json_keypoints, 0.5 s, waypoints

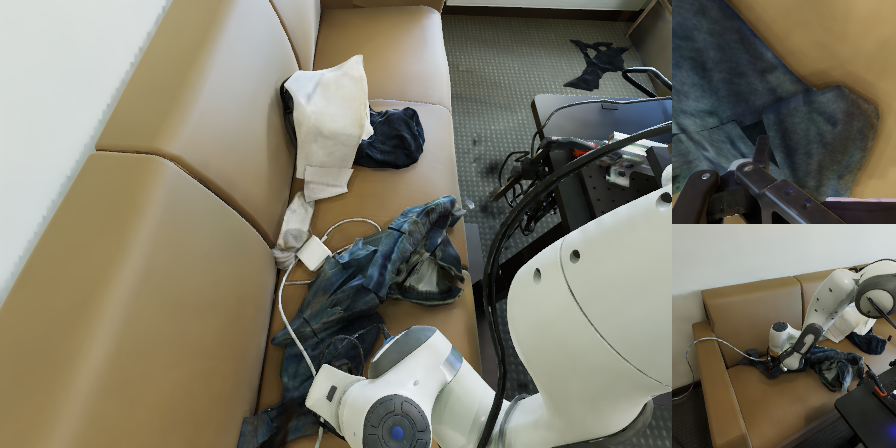R 549 349 70, 12 -1 -99, -38 92 -5, 89. Camera 568 312 789, 5 -44 -89, -100 -9 -1
{"arm": {"points": [534.5, 349.5, 189.1, 569.6, 298.5, 72.7, 527.9, 399.1, 67.2]}}

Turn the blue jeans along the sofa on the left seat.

{"arm": {"points": [541.8, 352.1, 162.1, 579.2, 301.6, 46.2, 535.8, 401.7, 40.1]}}
